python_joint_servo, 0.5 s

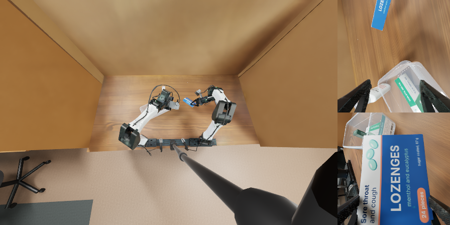R joints -11 117 83 -74 -50 -51, 340 -191 115, -3 79 -61, 50 -52 -69, 74. L joints -33 87 67 -33 10 75, 322 11 178, 40 -47 -79, -82 20 -54, 64. Camera -19 43 922, 32 -1 -95, -1 -100 0
right.servo_j([-0.196, 2.035, 1.450, -1.284, -0.870, -0.892])
right.gripper.move(0.074)
left.servo_j([-0.578, 1.516, 1.167, -0.567, 0.180, 1.302])
left.gripper.move(0.064)

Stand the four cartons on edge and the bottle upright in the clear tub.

right.servo_j([-0.192, 2.030, 1.471, -1.290, -0.913, -0.908])
right.gripper.move(0.063)
left.servo_j([-0.697, 1.622, 1.224, -0.399, 0.225, 1.444])
left.gripper.move(0.065)
